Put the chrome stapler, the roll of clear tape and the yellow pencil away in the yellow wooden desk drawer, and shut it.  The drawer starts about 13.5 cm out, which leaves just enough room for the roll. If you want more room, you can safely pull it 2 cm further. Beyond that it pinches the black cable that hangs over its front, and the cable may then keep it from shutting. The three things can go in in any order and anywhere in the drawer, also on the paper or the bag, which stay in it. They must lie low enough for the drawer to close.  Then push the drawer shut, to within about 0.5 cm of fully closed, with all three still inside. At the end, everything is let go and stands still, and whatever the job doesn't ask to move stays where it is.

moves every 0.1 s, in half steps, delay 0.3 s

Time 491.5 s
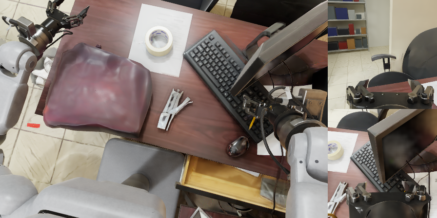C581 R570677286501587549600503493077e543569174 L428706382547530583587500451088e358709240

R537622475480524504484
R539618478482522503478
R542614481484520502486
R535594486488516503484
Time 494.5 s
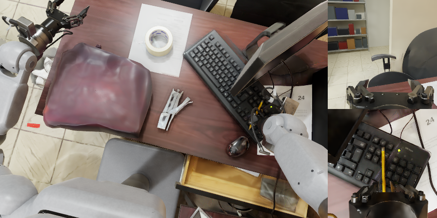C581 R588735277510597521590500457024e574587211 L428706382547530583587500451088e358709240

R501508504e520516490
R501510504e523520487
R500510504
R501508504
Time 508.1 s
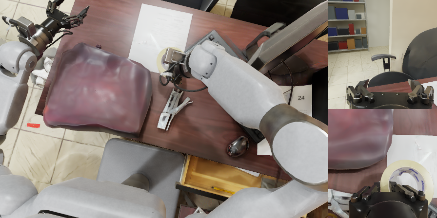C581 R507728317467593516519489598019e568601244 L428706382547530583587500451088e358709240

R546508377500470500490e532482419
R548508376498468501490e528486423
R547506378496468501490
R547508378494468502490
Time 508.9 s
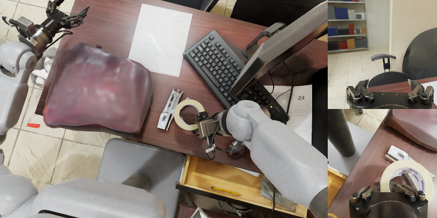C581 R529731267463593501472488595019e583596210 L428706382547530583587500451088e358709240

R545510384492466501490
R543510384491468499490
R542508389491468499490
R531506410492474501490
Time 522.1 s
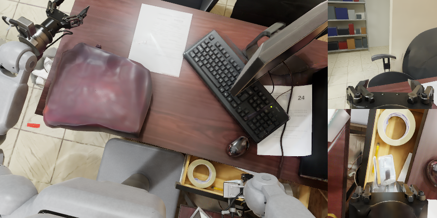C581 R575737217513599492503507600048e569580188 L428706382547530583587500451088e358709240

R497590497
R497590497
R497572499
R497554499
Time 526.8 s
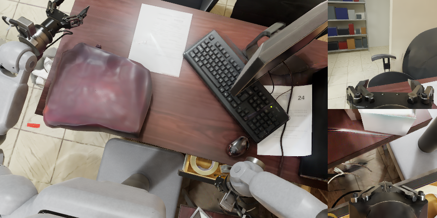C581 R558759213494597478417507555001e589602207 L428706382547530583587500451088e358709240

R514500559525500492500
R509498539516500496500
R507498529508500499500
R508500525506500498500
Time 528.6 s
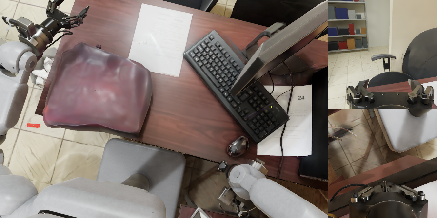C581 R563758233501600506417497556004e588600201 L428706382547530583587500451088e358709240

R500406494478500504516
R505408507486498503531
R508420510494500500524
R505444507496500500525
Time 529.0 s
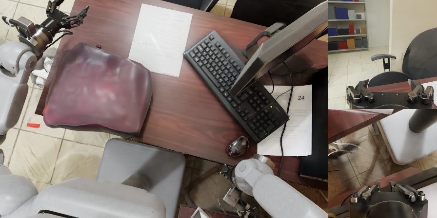C581 R561746227497600491418502556022e579589200 L428706382547530583587500451088e358709240

R502462506498500501514
R501482502500500500507
R503494501
hold
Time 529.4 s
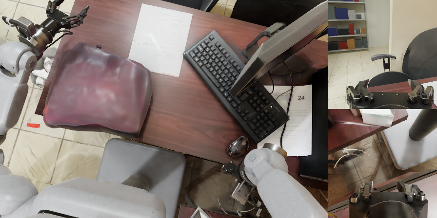C581 R562732228496599485417505555055e567578196 L428706382547530583587500451088e358709240

hold
hold
hold
hold
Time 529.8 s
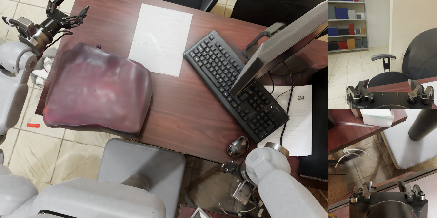C581 R562730228496599485417505555059e565577195 L428706382547530583587500451088e358709240

hold
hold
hold
hold
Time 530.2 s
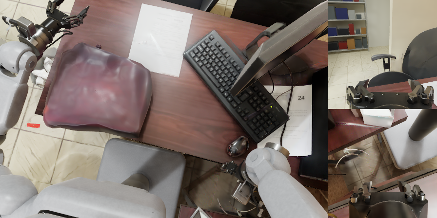C581 R562730228496599485417505556059e565577195 L428706382547530583587500451088e358709240

hold
hold
hold
hold
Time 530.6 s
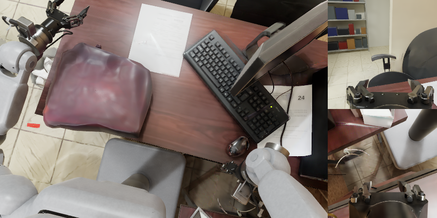C581 R562730228496599485417505556059e565577195 L428706382547530583587500451088e358709240

done
